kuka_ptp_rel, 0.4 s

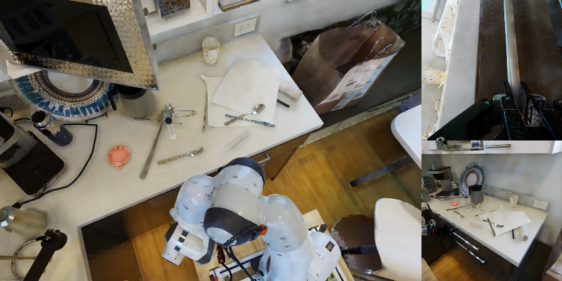R joints 21 37 30 -139 -90 83 70, 404 134 -77, 69 -70 -20, -30 -3 -95, 15. Camera 108 236 1030, 40 -15 -90, -35 -94 0

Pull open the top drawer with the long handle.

PTP_REL {A1 -0.82, A2 -6.43, A3 8.12, A4 -7.75, A5 11.80, A6 6.65, A7 -5.18}
GRIP(0.4)
